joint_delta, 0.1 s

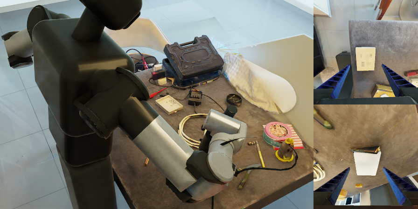R joints -33 -54 40 -102 -70 82 1, 270 -207 42, -13 16 -98, -77 -64 0, 103. L joints 29 48 19 -130 50 93 -9, 141 423 83, 0 10 -99, 100 0 0, 102. Camera -250 -803 1019, 40 66 -63, 86 -52 0

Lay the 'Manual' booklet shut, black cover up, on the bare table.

R502504499519498493491501 L500500500500500500500501
